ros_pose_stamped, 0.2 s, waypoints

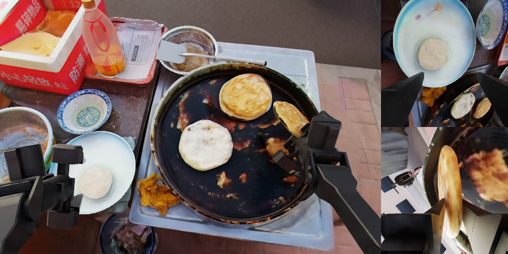R 423 -359 111, 71 -29 -64, -36 63 -68, 20. L 355 252 139, 47 -11 -87, 85 -20 49, 86. Camera 152 -3 753, 46 -6 -89, -13 -99 0
right_pose: {position: {x: 0.4228, y: -0.3586, z: 0.1107}, orientation: {x: -0.320, y: 0.848, z: -0.286, w: 0.312}}
right_gripper: {position: 0.0197}
left_pose: {position: {x: 0.3554, y: 0.2517, z: 0.1395}, orientation: {x: 0.759, y: 0.601, z: 0.155, w: 0.198}}
left_gripper: {position: 0.0860}

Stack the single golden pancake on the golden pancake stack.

right_pose: {position: {x: 0.4285, y: -0.3474, z: 0.1275}, orientation: {x: -0.391, y: 0.781, z: -0.349, w: 0.340}}
right_gripper: {position: 0.0178}
left_pose: {position: {x: 0.3554, y: 0.2517, z: 0.1395}, orientation: {x: 0.759, y: 0.600, z: 0.155, w: 0.201}}
